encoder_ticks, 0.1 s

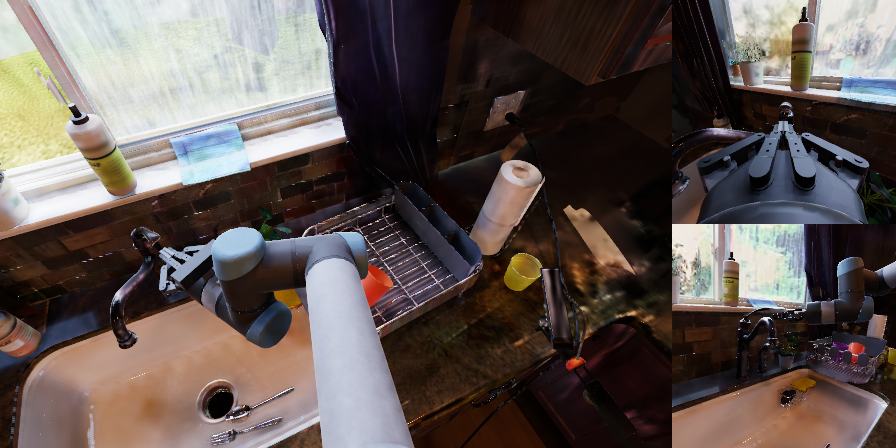R joints -196 -78 100 -8 45 -190, 660 135 260, 85 49 -17, 50 -87 0, 1. Camera 151 -1 861, 58 -26 -77, -41 -91 0
-178,1160,3180,1962,2564,-112,1

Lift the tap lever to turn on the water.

-156,1192,3139,1967,2586,-103,0
